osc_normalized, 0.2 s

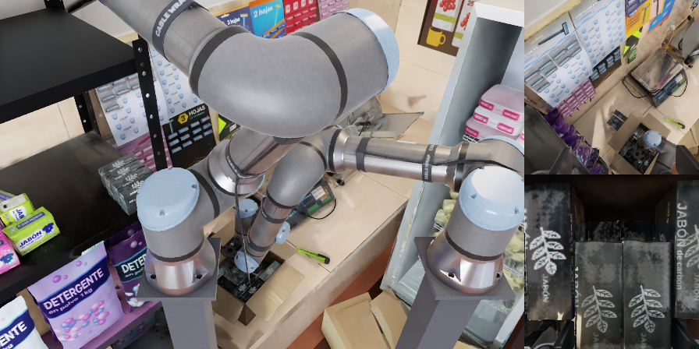R 411 198 113, -9 6 -99, 63 78 -1, 83. L 379 368 1082, 48 -1 -88, 1 -100 2, 87. Camera -580 132 1423, 76 0 -64, -1 -100 0

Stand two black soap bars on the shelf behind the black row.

[-0.008, 0.006, 0.000, 0.000, 0.000, 0.000, -0.89, 0.000, 0.000, 0.000, 0.000, 0.000, 0.000, -0.99]
